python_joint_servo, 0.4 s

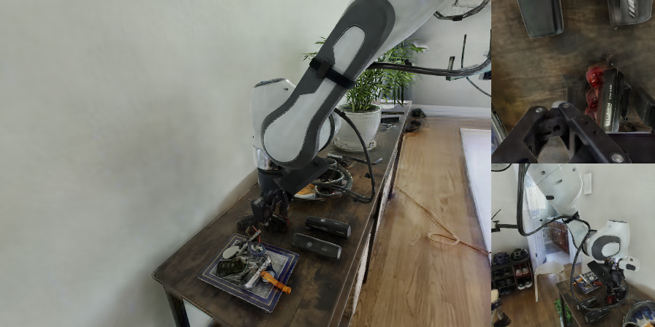R joints -6 41 3 -107 -3 149 9, 626 -30 18, -1 0 -100, 18 98 0, 60. Camera 371 422 437, 54 -73 -43, -82 -56 -8
arm.servo_j([-0.101, 0.717, 0.053, -1.868, -0.057, 2.593, 0.155])
arm.gripper.move(0.060)

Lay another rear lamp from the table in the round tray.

arm.servo_j([-0.101, 0.717, 0.053, -1.867, -0.063, 2.593, 0.158])
arm.gripper.move(0.021)
